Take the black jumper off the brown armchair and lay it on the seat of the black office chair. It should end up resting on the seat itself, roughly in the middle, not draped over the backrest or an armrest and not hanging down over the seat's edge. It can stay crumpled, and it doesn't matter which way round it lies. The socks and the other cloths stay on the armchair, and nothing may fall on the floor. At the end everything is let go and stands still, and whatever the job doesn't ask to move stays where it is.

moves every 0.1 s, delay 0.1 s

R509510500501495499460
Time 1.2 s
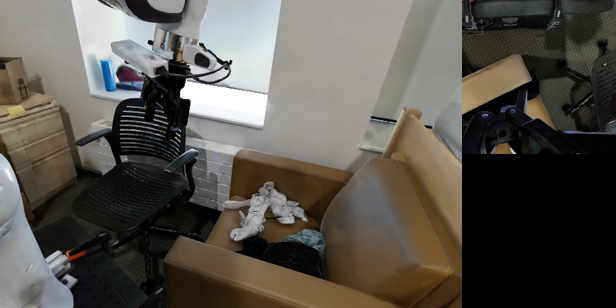C529 R462564383476597497431484570087e405465296

R519519501501491499460
R526527501501490498460
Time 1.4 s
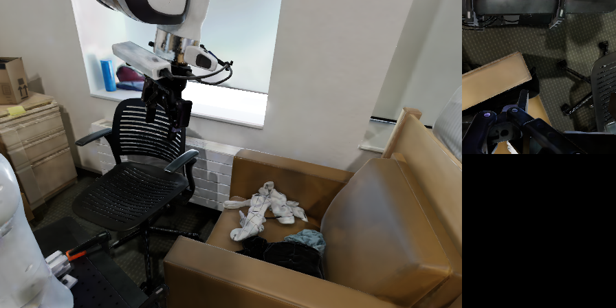C529 R464566383476597497427484567079e406465297

R526526502501489498467
R524523502502489498477
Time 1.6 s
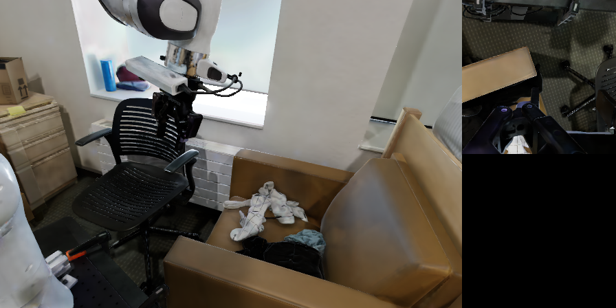C529 R469572383478597496422485561059e410464302

R524523501502489499487
R525524501502489498500
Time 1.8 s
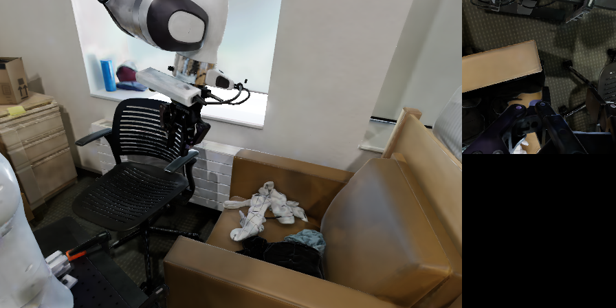C529 R474576384479598496417485554042e413463305

R525524502502489498500
R524524502502489498500
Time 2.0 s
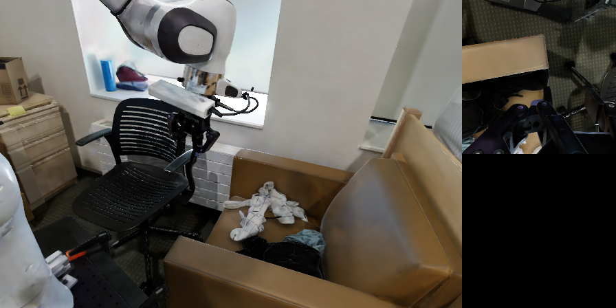C529 R479582384481598495413485546041e417463310

R525524502501489498500
R525524502501489498500
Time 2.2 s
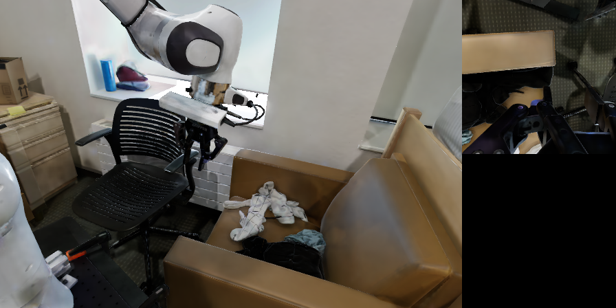C529 R484587384482598495409486539041e421463314

R525524502502489498500
R526524501502489498500
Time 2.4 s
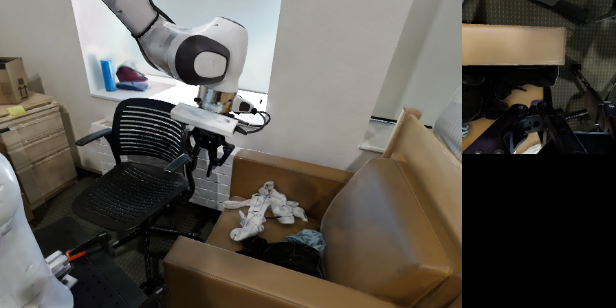C529 R489592384484599494406487531041e425463319

R525524501502489498500
R524524502502489498500
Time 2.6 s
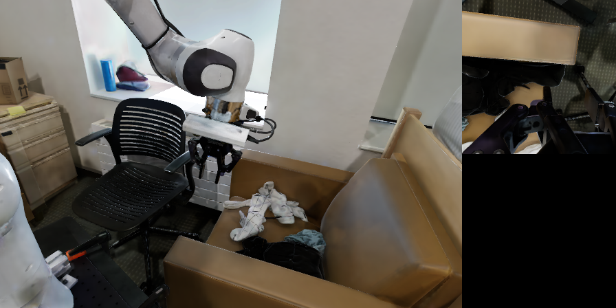C529 R494597384486599494403488522041e429464323

R525524502502489499500
R525524502502489499500
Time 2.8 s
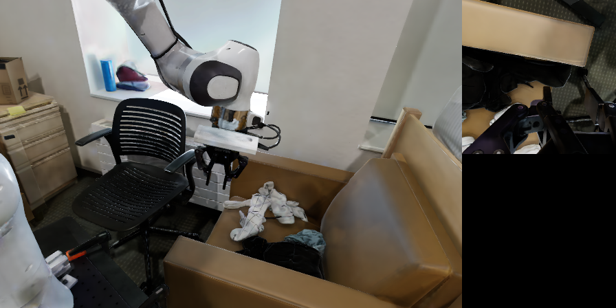C529 R499602384488599494402489514041e432466328

R525524503502489498500
R524524503502489498500
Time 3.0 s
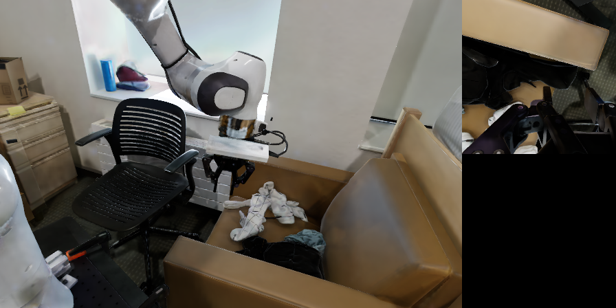C529 R504607385489599495401490505041e437468332

R524524502502489498500
R526524502502489499500
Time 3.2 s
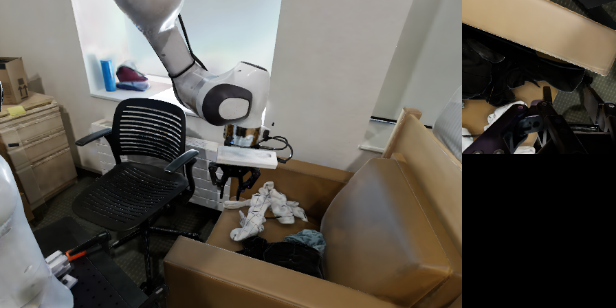C529 R509612385491599495400491497041e440470336

R525524502502489499500
R524525503502490498500
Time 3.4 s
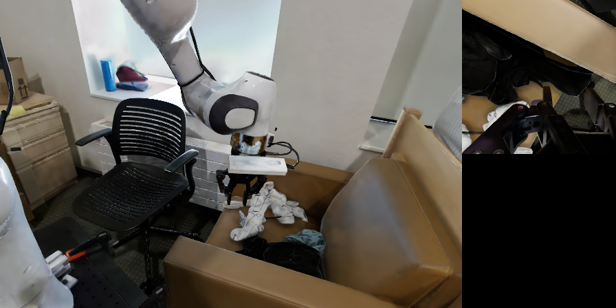C529 R514617385493600495401492488041e445473340

R524525503502490498500
R523525503502489498500
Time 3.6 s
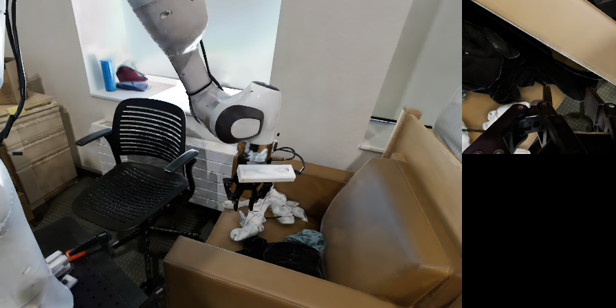C529 R519622385494600496402494480041e449477344

R524525502502489499500
R523526502502489498500
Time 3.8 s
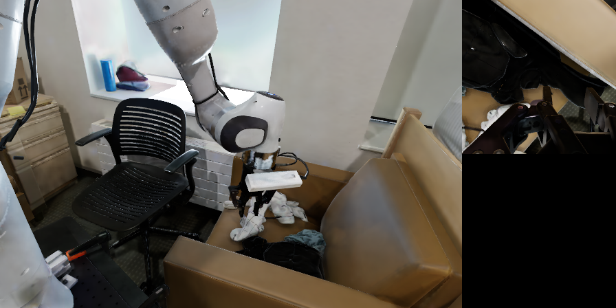C529 R523628385496600497404495472041e453480346

R523526503502489498500
R522526503502489498500
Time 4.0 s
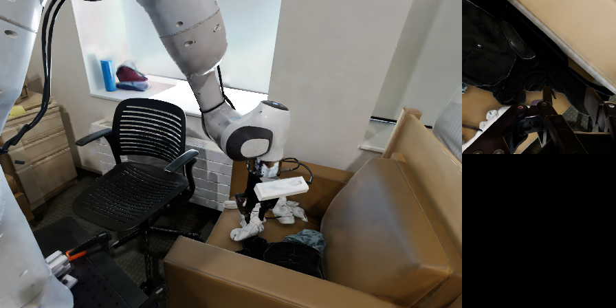C529 R528633385498600497407497464041e458484348

R522526503502489499500
R523527502502490499500
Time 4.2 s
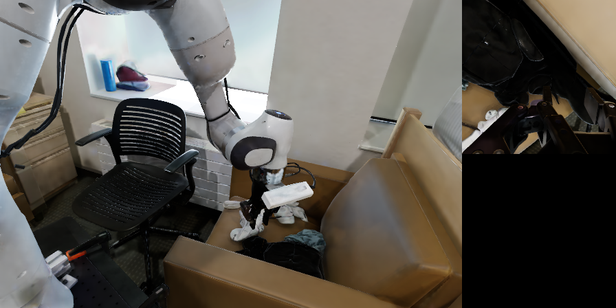C529 R532638386499600498410498456041e462489350

R523527502502491499500
R522527502501492500500
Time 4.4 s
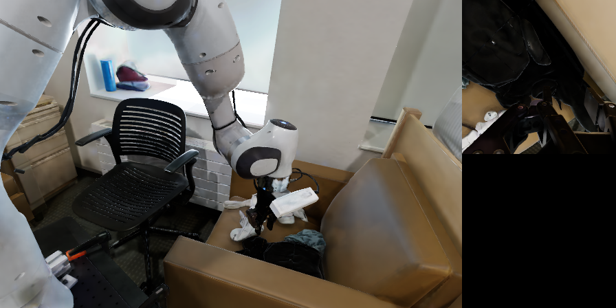C529 R537644386499600499414499450041e467494350

R521527502500493500500
R520528502500493500500
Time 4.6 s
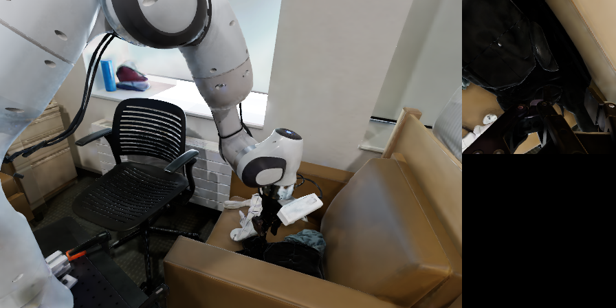C529 R541650386500600500417500445041e471499351

R519529502500492500500
R518526501501493500500
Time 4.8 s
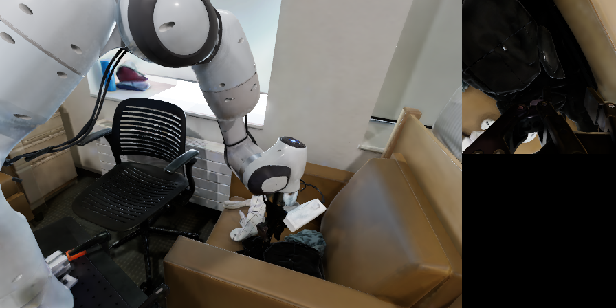C529 R544656386499600499420499440041e475505352

R516522501500495500500
R512517502500496500500
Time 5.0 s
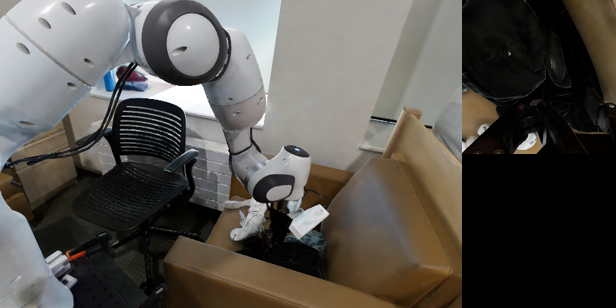C529 R548661386499600500423499437041e478510352

R507509503
R506507502501498500500
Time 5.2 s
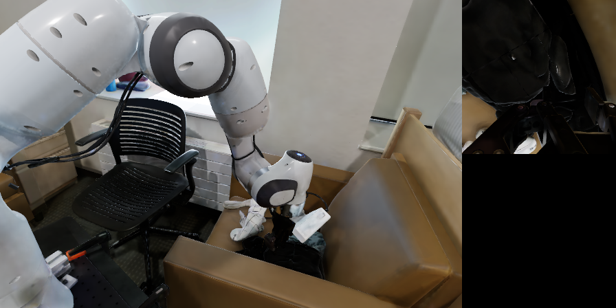C529 R550664386500600499424499435041e480514352

R506507500500497500500
R506510500
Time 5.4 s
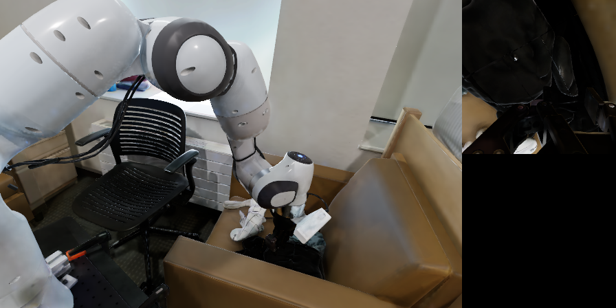C529 R551665386500600500425500434041e481515352

R505509501500498500500
R505506501
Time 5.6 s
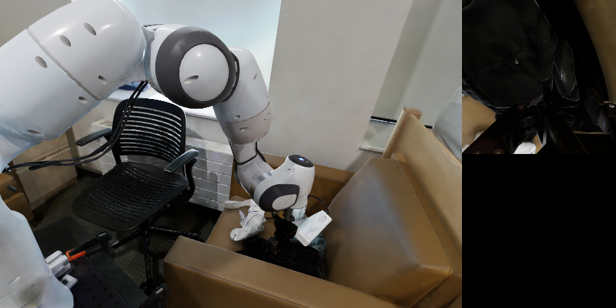C529 R552668386499600499426499432041e482517352

R505505500501498500500
R504507500
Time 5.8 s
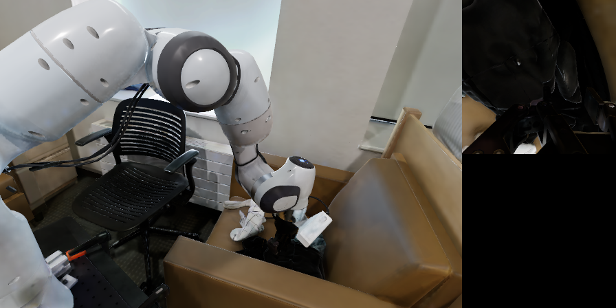C529 R552669386500600500427500432041e482519352

R504507501500498500500
R503504501
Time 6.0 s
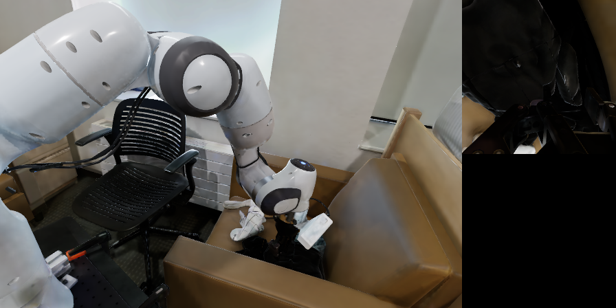C529 R553670386499600500428500431041e483520351

R502501501
hold
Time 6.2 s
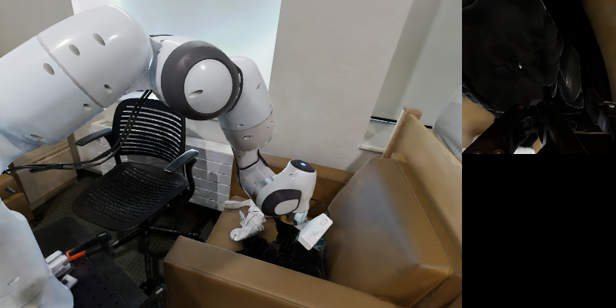C529 R553671386500600500429500430041e483521351

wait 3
R503511502500502500500
R505522503500504500500
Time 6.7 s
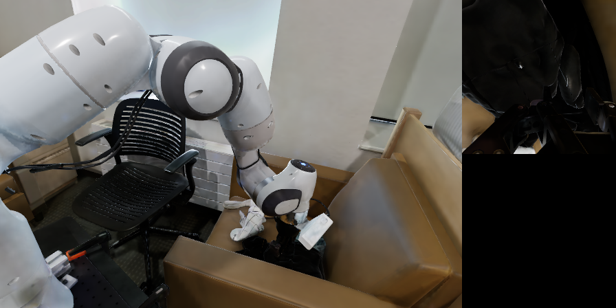C529 R554671386500600500428500430041e483522351

R505521503500503500500
R505516503
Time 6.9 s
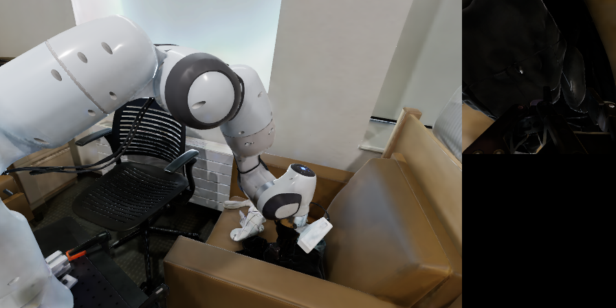C529 R554676387499600500426499432041e484525352

R504511503501502500500
R503515502
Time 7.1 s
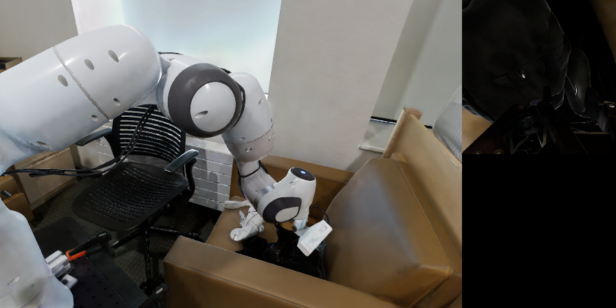C529 R555678387499600500426499433041e485529352

R502515501
R502507502500501499500
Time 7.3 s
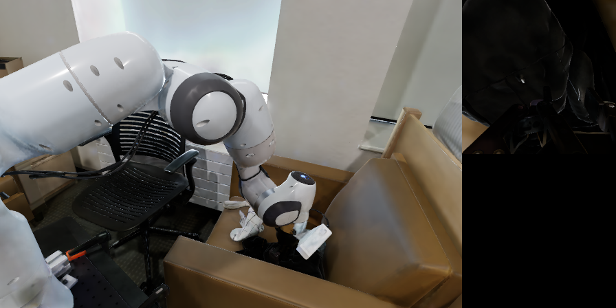C529 R555682387499600500425499434041e485531352

R501504502
R501506502
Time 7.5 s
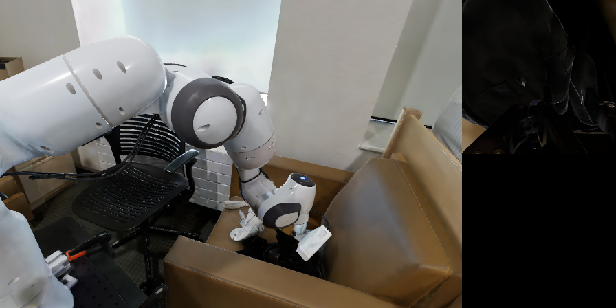C529 R556683387499600500425499434041e486533352

R501509501
R501510501
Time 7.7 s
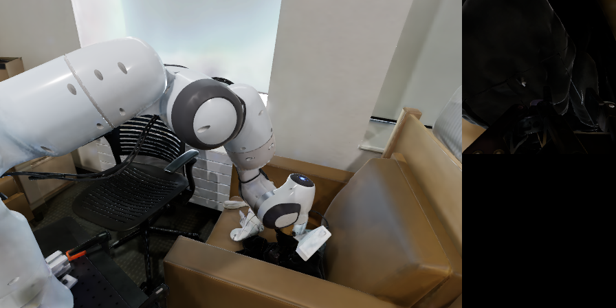C529 R556684388499600500425499434041e486533353

R501511500
R501510500
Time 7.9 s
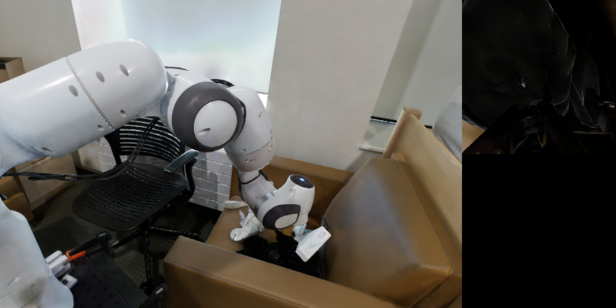C529 R556685388499600500425499434041e486534353

R501508500500500500460
R501507500500500500460
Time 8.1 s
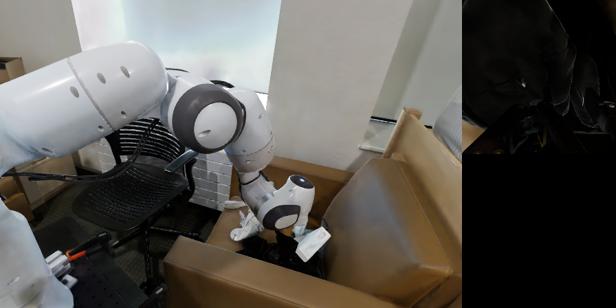C529 R556685388499600500425499434039e486535353

R500507499500500500461
R497507497500500500471
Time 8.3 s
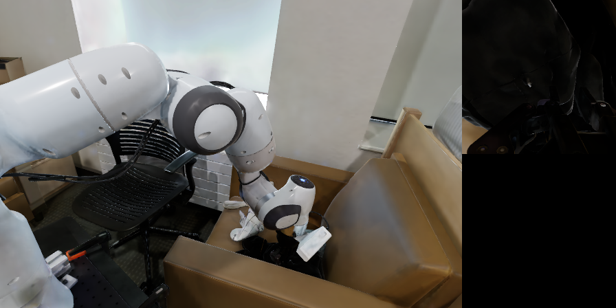C529 R557685389500600500425500434023e486536353

R496507497500500500482
R497506499500500500490
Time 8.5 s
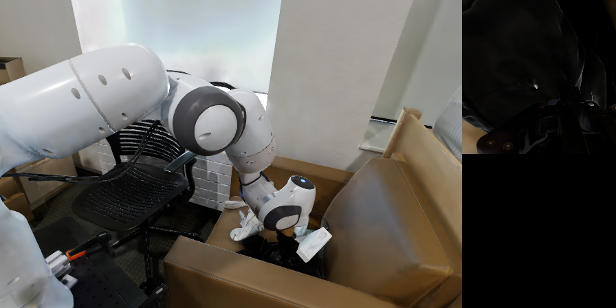C529 R557686388500600500424500434009e486536353

R497505499500500501490
R497505499500500501490
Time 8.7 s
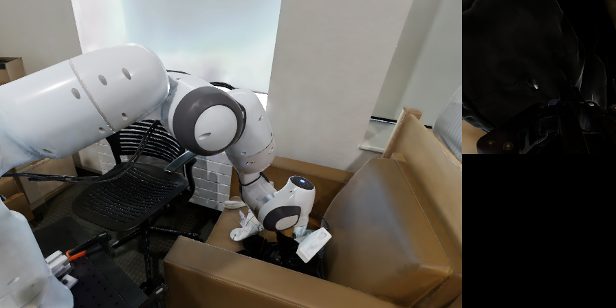C529 R557686388500600500425500434009e486536353

R497505499
R497505499
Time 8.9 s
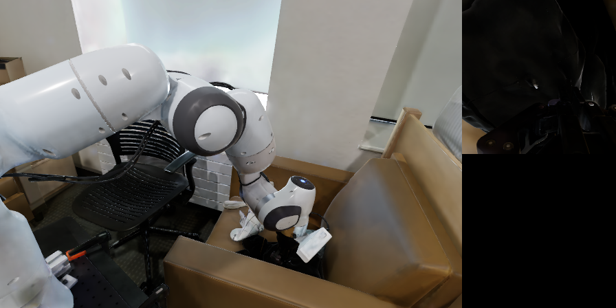C529 R557686388500600500425500434009e486536353

R497505499
R497505499
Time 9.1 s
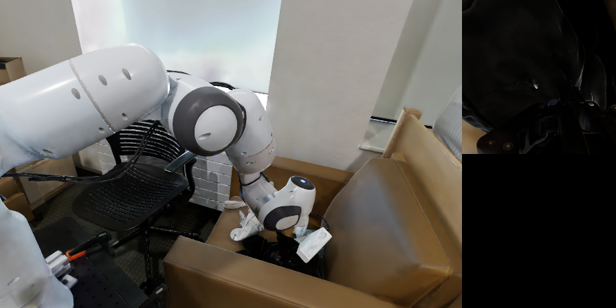C529 R557686388500600500425500434009e486536353

R497505500
R497505500
R497505499
R497505499
R497505500
R497505500
R497505499
R497505499
R497505499
R497505500
R497505500
R497505499
R497505499
R497495500
R497484500
R497467499
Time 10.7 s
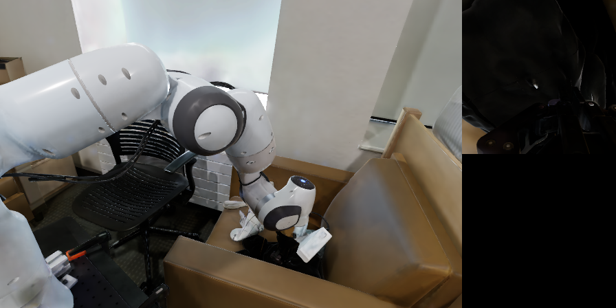C529 R557685388500600500425500434009e486534352

R497455500
R498449500
